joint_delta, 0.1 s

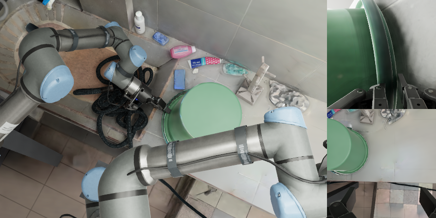R joints -146 -105 -51 -109 104 -56, 269 -820 595, 25 6 -97, 0 -100 -6, 87. L joints -122 -150 -72 -186 -37 -48, 404 -369 30, -8 -89 -45, 5 45 -89, 19. Camera 23 -497 1535, 24 9 -97, 42 -91 2

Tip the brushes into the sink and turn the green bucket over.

L501498503491505504513
